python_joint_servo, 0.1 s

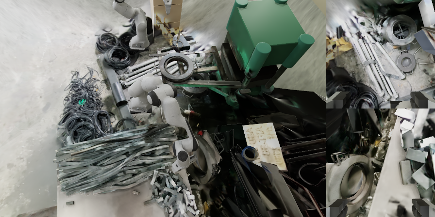R joints -49 40 -19 -97 27 138 26, 296 -1016 132, 13 -6 -99, -89 -44 -9, 75. L joints 8 -45 18 -160 14 115 60, 278 523 326, 0 0 -100, -1 -100 0, 69. Camera 105 -1332 1781, 3 45 -89, 100 -7 0
right.servo_j([-0.851, 0.699, -0.336, -1.686, 0.469, 2.417, 0.459])
right.gripper.move(0.075)
left.servo_j([0.135, -0.792, 0.308, -2.789, 0.239, 2.006, 1.051])
left.gripper.move(0.069)

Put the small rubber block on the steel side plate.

right.servo_j([-0.973, 0.768, -0.419, -1.633, 0.520, 2.446, 0.530])
left.gripper.move(0.070)
